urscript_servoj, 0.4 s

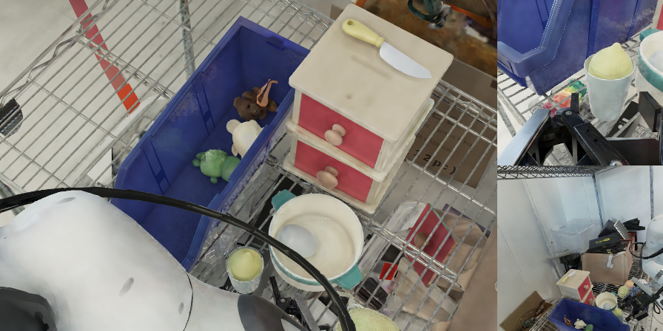R joints 7 61 -34 -115 113 87 21, 572 -51 31, 55 76 -35, 81 -59 -2, 62. Camera 357 -240 917, 35 31 -88, 66 -75 0
servoj([0.1200, 1.0650, -0.5973, -2.0088, 1.9808, 1.5191, 0.3727])
rq_move(76)

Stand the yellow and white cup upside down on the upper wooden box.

servoj([0.1409, 1.0845, -0.5655, -1.9862, 2.0278, 1.5461, 0.3584])
rq_move(75)
